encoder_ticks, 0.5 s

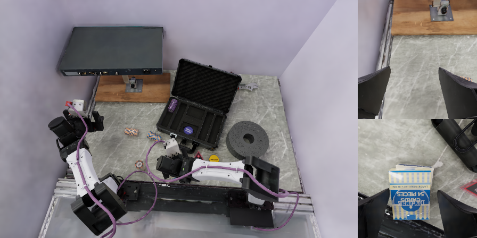R joints 77 103 62 -26 25 45, 126 50 47, 48 26 -84, 47 -88 0, 81. L joints 42 56 34 -5 37 17, 287 434 189, 93 2 -36, 2 -100 0, 83. Camera -86 30 956, 46 1 -89, 6 -100 2
2929,3221,2752,1751,2327,2561,81,2521,2686,2434,1996,2469,2236,83

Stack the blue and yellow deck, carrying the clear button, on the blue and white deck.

2922,3201,2774,1683,2310,2544,83,2521,2686,2434,1996,2469,2236,83
